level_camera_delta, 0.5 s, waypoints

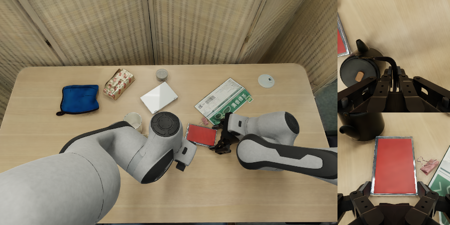R 173 866 289, -55 82 13, 24 0 97, 80. L -12 802 192, 0 100 0, -45 0 -89, 8. Camera 880, -1 91 42, 100 1 0

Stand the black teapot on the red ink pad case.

R488473493500499501490 L477446493500504500492
